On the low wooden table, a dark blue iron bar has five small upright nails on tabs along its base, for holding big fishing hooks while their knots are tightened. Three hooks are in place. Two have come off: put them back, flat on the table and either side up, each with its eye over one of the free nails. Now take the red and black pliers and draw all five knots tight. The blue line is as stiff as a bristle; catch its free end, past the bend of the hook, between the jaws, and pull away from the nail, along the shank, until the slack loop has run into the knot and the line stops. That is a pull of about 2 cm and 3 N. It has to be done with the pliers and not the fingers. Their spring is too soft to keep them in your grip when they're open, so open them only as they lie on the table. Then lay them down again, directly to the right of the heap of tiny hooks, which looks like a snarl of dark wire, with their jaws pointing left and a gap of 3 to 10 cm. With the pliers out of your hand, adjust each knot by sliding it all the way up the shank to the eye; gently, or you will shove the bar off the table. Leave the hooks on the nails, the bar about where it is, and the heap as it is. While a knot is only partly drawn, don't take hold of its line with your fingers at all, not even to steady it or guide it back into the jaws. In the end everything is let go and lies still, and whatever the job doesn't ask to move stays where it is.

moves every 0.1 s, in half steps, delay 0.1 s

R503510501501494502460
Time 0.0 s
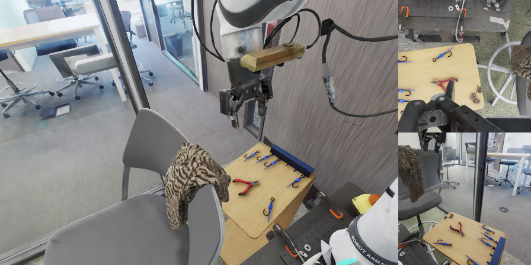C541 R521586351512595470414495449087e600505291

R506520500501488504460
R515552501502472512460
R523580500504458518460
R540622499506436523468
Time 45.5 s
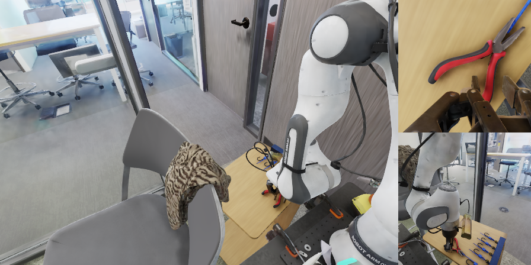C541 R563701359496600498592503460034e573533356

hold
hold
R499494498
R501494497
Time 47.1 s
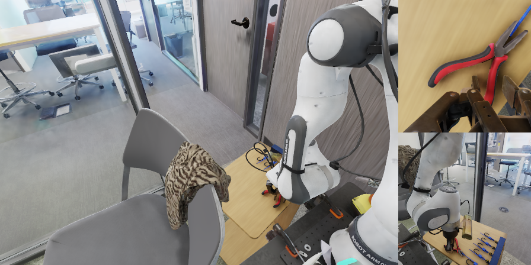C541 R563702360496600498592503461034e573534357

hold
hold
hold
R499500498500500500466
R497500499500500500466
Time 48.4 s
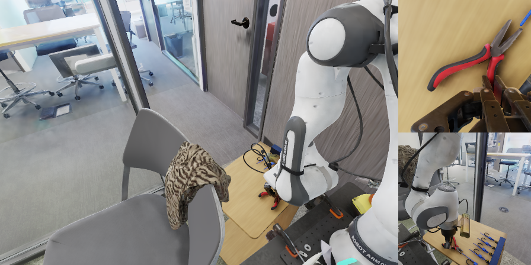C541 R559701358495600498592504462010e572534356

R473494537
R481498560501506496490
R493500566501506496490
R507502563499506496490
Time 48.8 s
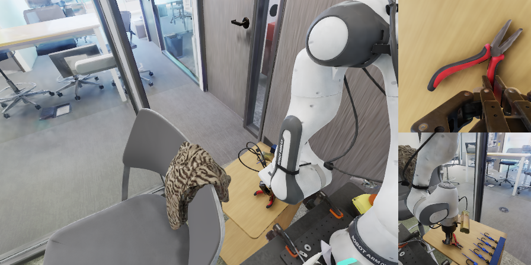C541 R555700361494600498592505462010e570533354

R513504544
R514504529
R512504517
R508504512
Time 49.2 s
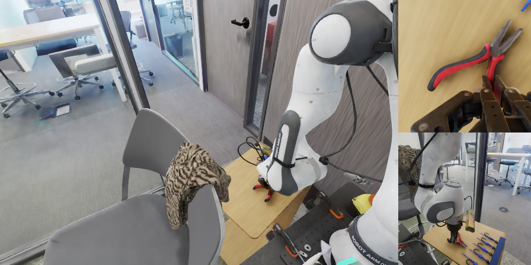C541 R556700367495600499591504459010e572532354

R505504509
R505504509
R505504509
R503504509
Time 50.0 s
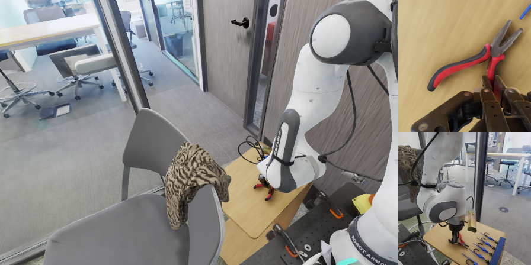C541 R557701368496600498592503460010e572532354

hold
R504502501
R510504503
R519506506
R525506512
R525506512
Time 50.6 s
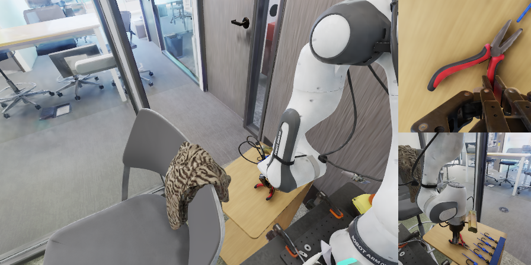C541 R558701369496600498592503460010e573532354

R524506513
R513504508
R508504504
R503504501501498502521
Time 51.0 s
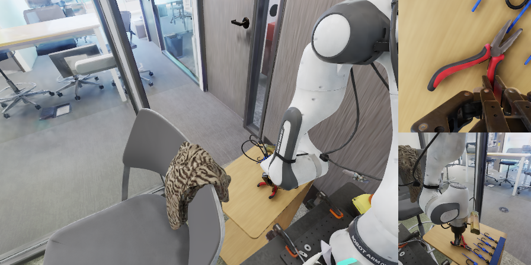C541 R561701370497600498591502459010e574532355

R500504500501498502521
R500494500501498502521
R500486500501498502511
R498476505499518503500
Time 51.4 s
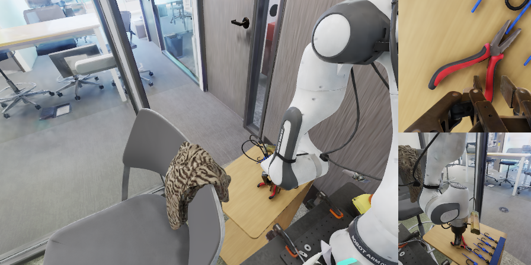C541 R561701370497600498592502460031e574532355

R494466508498536501500
R488470513496568501540
R480476515496590501540
R475484513496590501540
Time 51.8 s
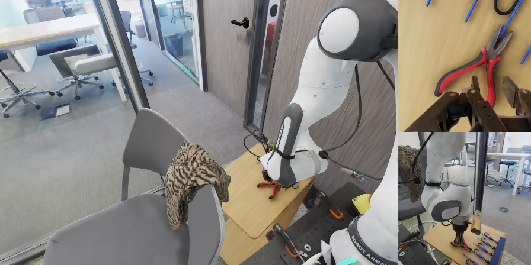C541 R561698373497600498582502443040e575530353

R477492512496582501540
R481510507496556501533
R486524503498534501524
R491538499498520501514
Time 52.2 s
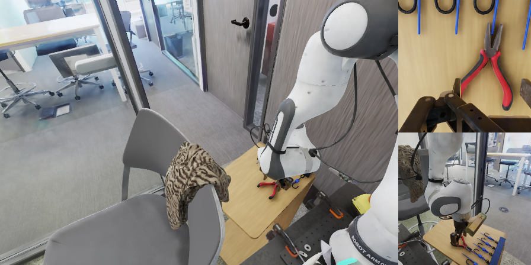C541 R559697375496600499558501419078e575529352

R492552496498512501505
R493546498498510501500
R492538501501508502500
R493526505503508501500
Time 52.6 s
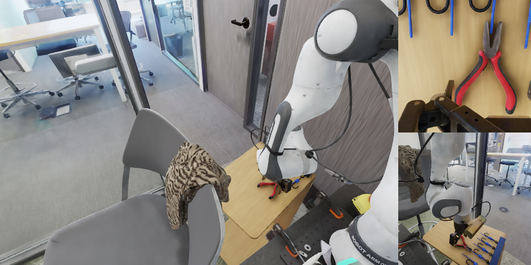C541 R558701374497600497555499417088e574532355

R493518505505508502500
R493512505505508502500
R494512502503508503500
R496510499503506501500
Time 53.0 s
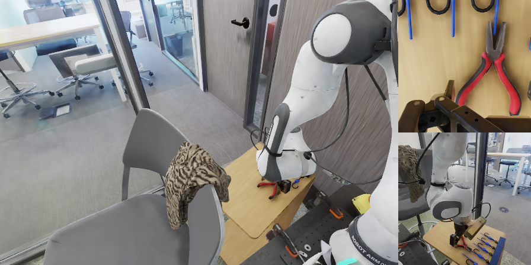C541 R558702374496600497554500416088e574534356

R498508501
R498506501
hold
hold
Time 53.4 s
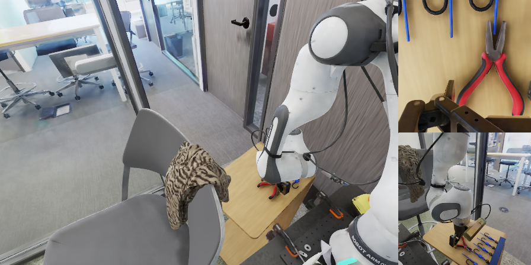C541 R558704374496600498552501415088e574535358

hold
hold
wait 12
R500496500500500500460
R500496500500500500460
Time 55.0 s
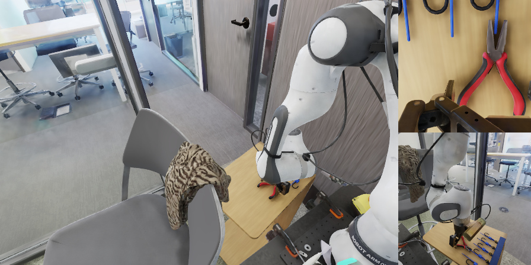C541 R558704374496600498552501415086e574535358

R500494500500500500460
R500494500500500500460
R501494497500500500460
R501492497500500500460
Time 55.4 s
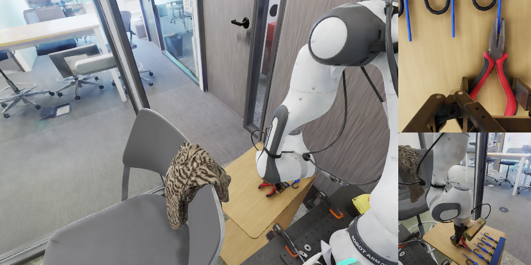C541 R557704375496600499552501415058e574535358

R499492496500500500460
R498492494500500500460
R493492492
R490490489
R485490486
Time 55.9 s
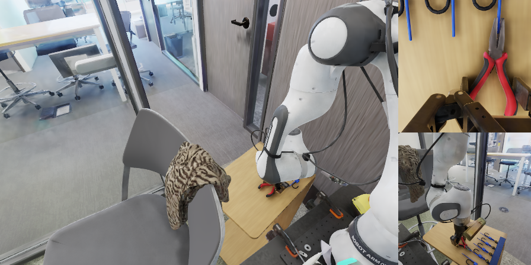C541 R557704375496600499552501415058e574535358

R482490485
R480490484
R476490481
R476490481
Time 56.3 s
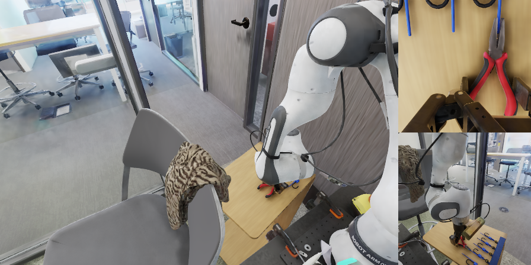C541 R556703374496600499552501415057e572535357

R479490482
R482490485
R487490488
R490490489
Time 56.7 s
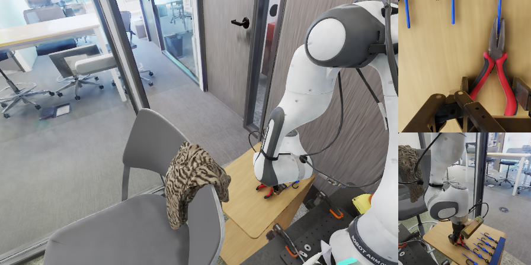C541 R555703373496600499552501415057e571535357

R490490489
R490490489
R490492491
R494494494
R497496497
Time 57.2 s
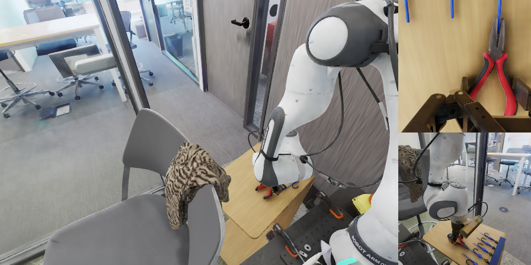C541 R553703372496600499552501415057e571534356

hold
hold
hold
hold
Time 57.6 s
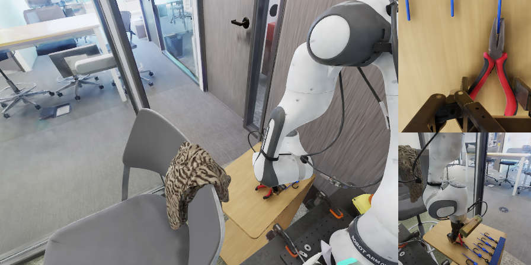C541 R553702372496600499552501415057e571534355

R499502498498500501527
R499504498498500501527
R499492498498500501527
R503480501499500498519
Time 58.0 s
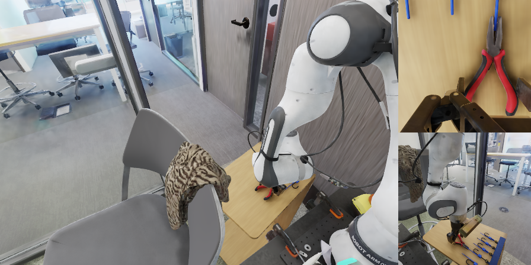C541 R553702371495600499552501415070e571533355

R513468500499482498509
R518460496500464500500
R528466488502434499460
R535478484502410499460
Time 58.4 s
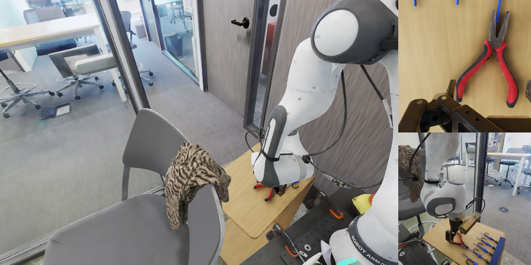C541 R551699370495600499560503420084e571531353

R538488482501412497460
R535496486501420497461
R528510495501446497471
R520520502502466499482
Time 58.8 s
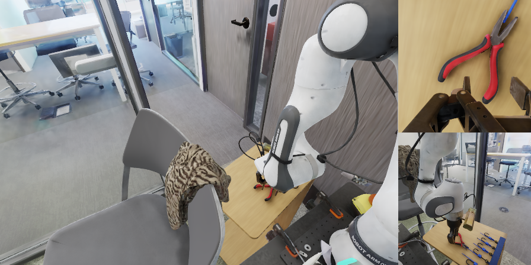C541 R554696366495600498586503449048e573528350

R515530507502480499492
R512540511502488499500
R515540512502490499500
R514536514500492500500
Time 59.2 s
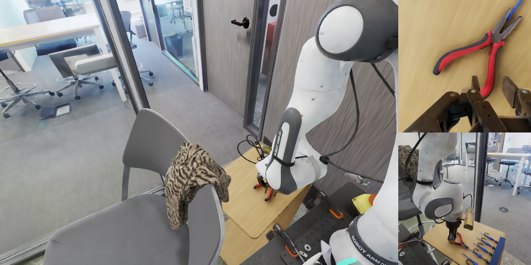C541 R555698365495600498590503456034e572529351

R511530519500492500500
R510524522502494499500
R510522524502494499500
R512520523502494499500
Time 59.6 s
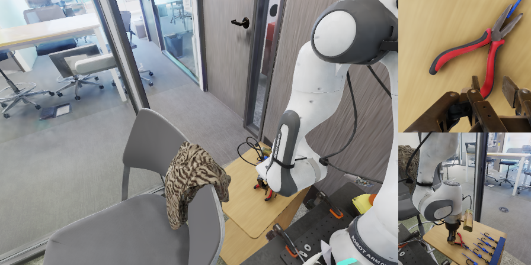C541 R555699364495600498590503457034e571531353

R510520518
R507516513
R502510506
hold
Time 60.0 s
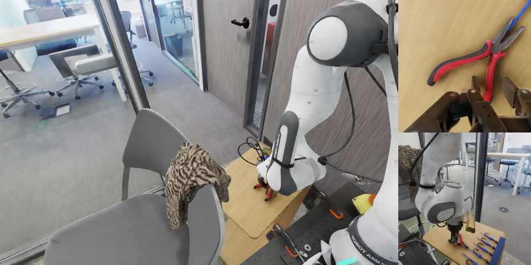C541 R556702367496600498591503459034e571533354

hold
R499494498
R499494498
R499494498
R499494498
R499494498
R499494498
R499494498
R499494498
R499494498
R499494498
R501496497
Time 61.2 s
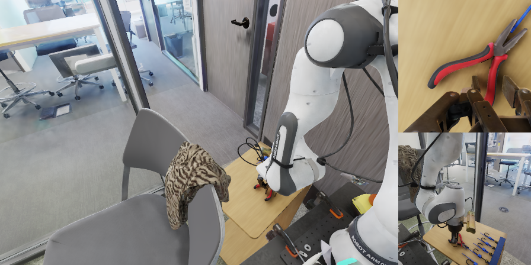C541 R556702368496600499591503459034e571534355

R501496496
R502498495
R501498496
hold
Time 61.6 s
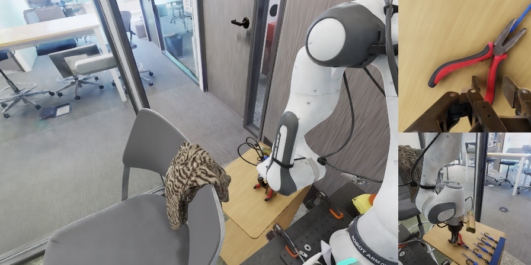C541 R556702367496600499591503459034e571533355

hold
hold
hold
R500500500500500500466
R500500500500500500466
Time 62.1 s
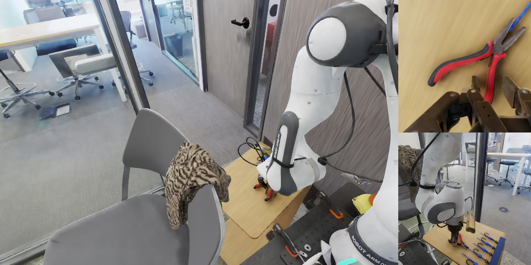C541 R556701367496600499591503459032e571533355

R500500500500500500470
R500502500500500500480
R492500494500500500490
R482498491500500500490
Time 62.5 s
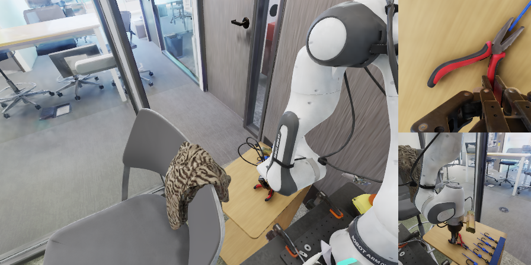C541 R556701367496600499591503459010e571533355

R469496485500500500490
R461492480
R459492493
R463492509
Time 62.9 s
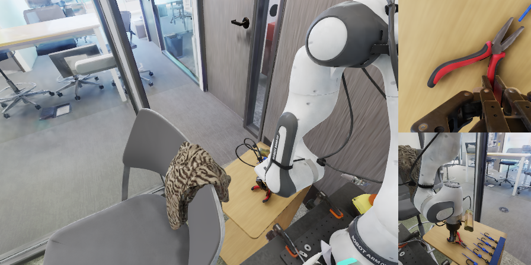C541 R552701365494600498592504460010e570533354

R470496536
R475498562
R488502570
R503504569
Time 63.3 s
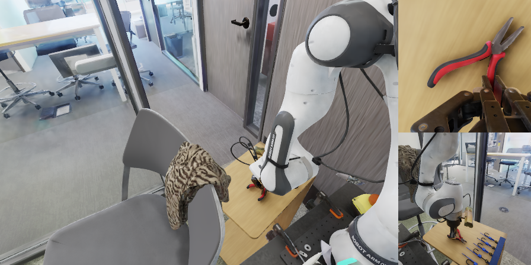C541 R548700368494600499592505460010e569532352

R513506549
R516508533
R511508519
R507508513
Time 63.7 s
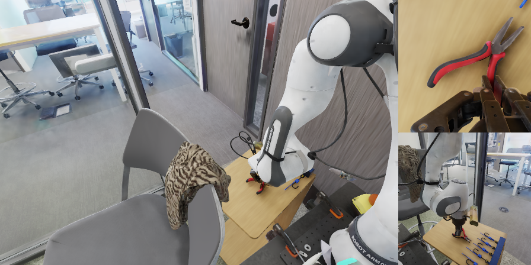C541 R549700375495600499591505458010e570532353

R503508509
R503508509
R503508509
R501508510
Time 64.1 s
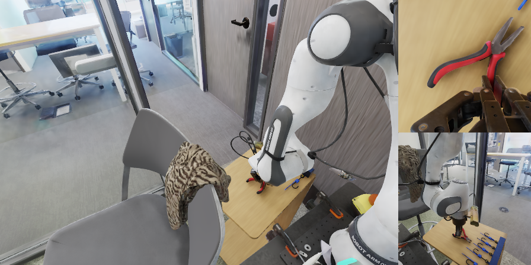C541 R549700375495600499591504458010e570532353

R500508506
R499506503
R499506498
R499506496
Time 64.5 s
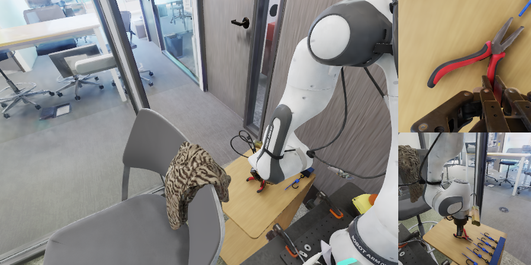C541 R550700376495600499591504459010e570532353

R499506498
R499504498
hold
hold
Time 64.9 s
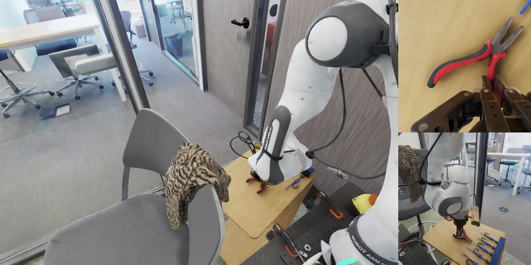C541 R549701376496600498591503460010e570532353

hold
hold
R501500502500496500490
R500502500500492500490
R500502500500494500490
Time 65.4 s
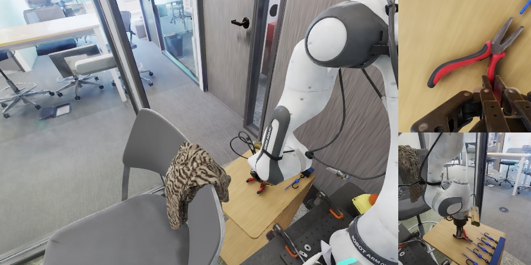C541 R550701376496600498592503460010e569532353

hold
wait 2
R505502502
R510502505
R519502510
